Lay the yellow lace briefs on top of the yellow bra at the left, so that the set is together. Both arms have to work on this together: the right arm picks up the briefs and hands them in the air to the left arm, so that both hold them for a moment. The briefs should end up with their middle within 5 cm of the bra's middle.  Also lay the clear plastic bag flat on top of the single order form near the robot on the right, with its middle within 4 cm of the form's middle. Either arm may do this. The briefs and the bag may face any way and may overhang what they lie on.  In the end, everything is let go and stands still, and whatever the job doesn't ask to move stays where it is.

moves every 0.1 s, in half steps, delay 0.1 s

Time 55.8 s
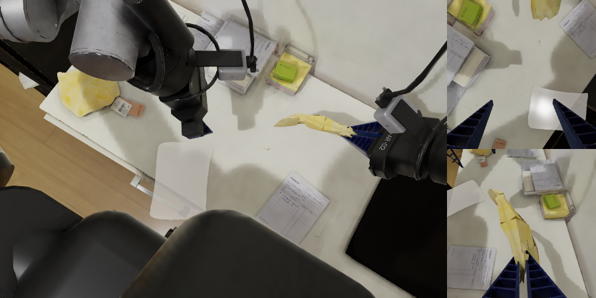C576 R555638293443570542558499581010e599611206 L496640305539592497505495400091e406576305

R442500519501502502491 L517448534505524476500
R441502521e483518530 L524454530503524476500
R443504520501502502491e482520533 L528458526501526477500
R465502510 L536462519498528480500
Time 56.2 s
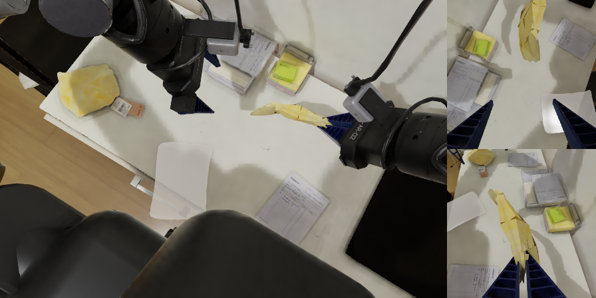C576 R544637297443569544560499580010e597613211 L499630311553584491485499401091e403574302

R487502501 L542466513496530484500
L549470510494530485505e554552543
L556470506494530485505e565554544
L554478502492528486500
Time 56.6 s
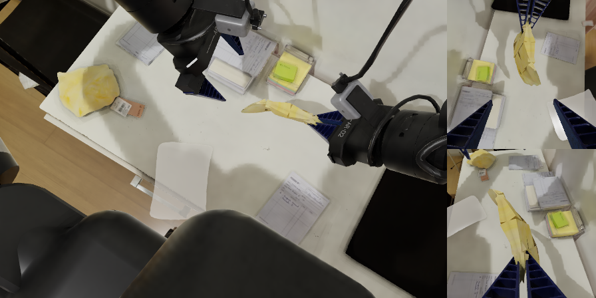C576 R541637298442569544560499580010e595614213 L508624313558578475462499407094e410581308

L547480502494524490500
L537484500497518490500
L524488498499512494500
L518492499497510495500
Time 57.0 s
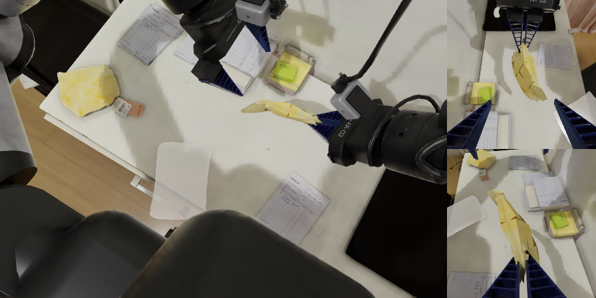C576 R540637298442569544560499580010e595614213 L516621313559572464448499415095e421587313

L520490498497510495500
L518492499498508497500
L515492498498508497500
L513494499498508497500e526518506
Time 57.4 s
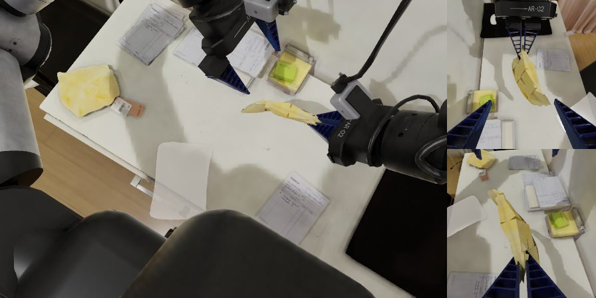C576 R540637298442569544560499580010e595614213 L520620313558570459443499418095e425589314

L512494498498506497500e525520504
L512492498498506497500
L512494500498506497500
L509494500
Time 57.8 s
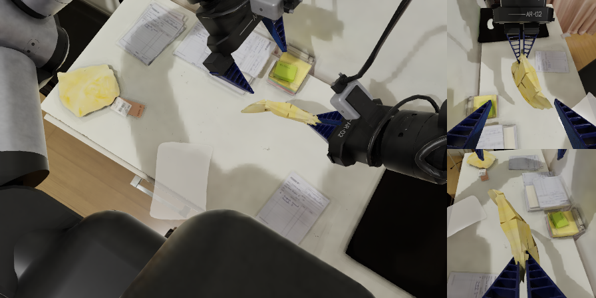C576 R540637298442569544560499580010e595614213 L522619313557569455439499421095e430591315

L503496501
hold
L501496497
L503498496
